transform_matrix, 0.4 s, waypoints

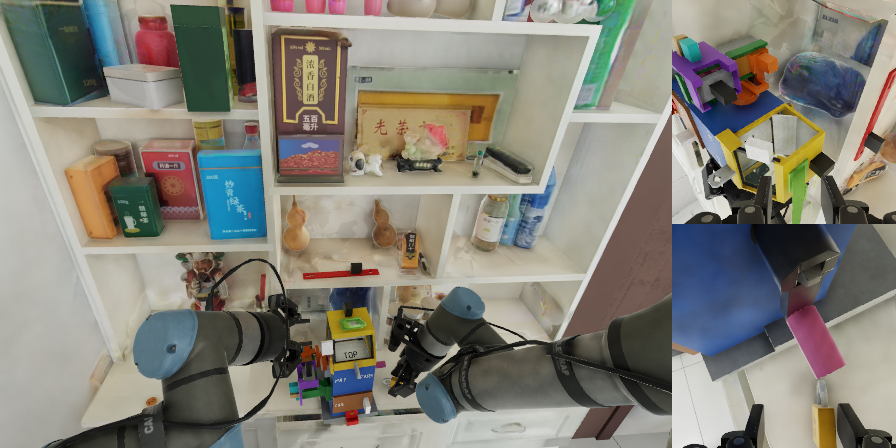R 465 -112 42, 13 35 -93, 94 -33 0, 52. L 396 110 299, 61 -51 -61, 73 8 67, 36. Camera -95 108 817, 86 -9 -50, -8 -100 3
right matrix: 0.310 0.942 0.127 0.465 0.875 -0.335 0.350 -0.112 0.372 0.003 -0.928 0.042; gripper: 0.052
left matrix: 0.298 0.735 0.609 0.396 0.856 0.077 -0.511 0.110 -0.422 0.674 -0.606 0.299; gripper: 0.036

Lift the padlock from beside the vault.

right matrix: 0.310 0.942 0.126 0.456 0.876 -0.335 0.348 -0.109 0.370 0.002 -0.929 0.040
